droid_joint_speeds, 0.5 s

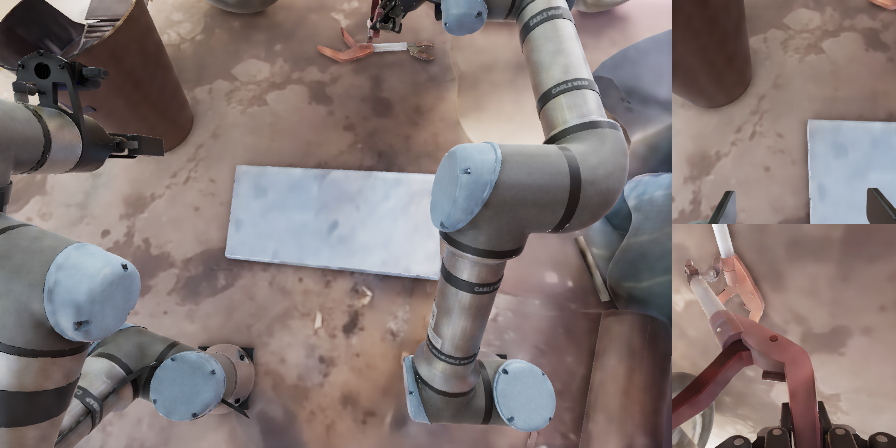R joints 89 -50 55 -111 -59 90, 828 -46 270, 25 51 -82, -96 2 -28, 20. L joints 73 -127 112 -102 -81 -17, 371 373 419, 48 2 -88, 2 -100 -1, 88. Camera 67 27 920, 34 2 -94, 2 -100 -1

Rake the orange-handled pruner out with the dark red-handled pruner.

[0.00, -0.14, 0.18, -0.01, -0.01, 0.00, 1.00, 0.00, 0.00, 0.00, 0.00, 0.00, 0.00, 0.00]
